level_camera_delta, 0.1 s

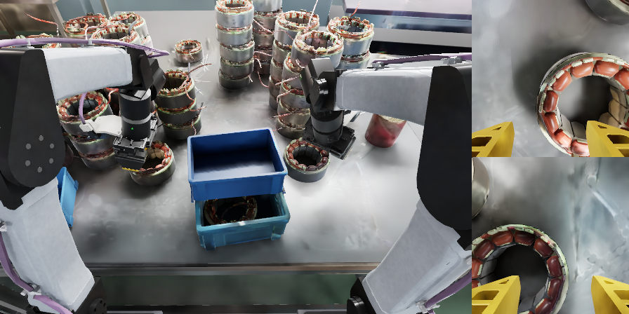R 222 450 449, 33 87 36, 76 -2 -65, 47. L -237 455 419, -26 97 1, 4 0 100, 49. Camera 556, 0 74 68, 100 1 0

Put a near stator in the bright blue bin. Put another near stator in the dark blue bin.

R501507497501502502501 L500500499499500500501
